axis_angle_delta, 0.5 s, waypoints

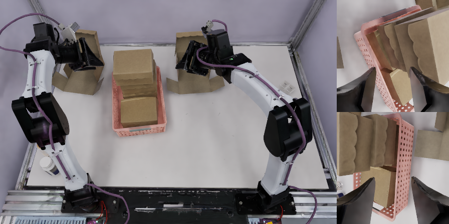R 447 -27 215, 60 58 -55, 18 -77 -61, 50. L 468 308 208, 55 -60 -59, -21 -77 60, 45. Camera -175 11 956, 50 2 -87, 1 -100 -2

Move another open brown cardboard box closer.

right position: -4.7 -8.6 -1.7; rotation: -0.96 0.22 -0.16 3.8; gripper: 5.2
left position: 2.3 5.5 -1.9; rotation: 0.82 -0.41 0.41 12.4; gripper: 4.6
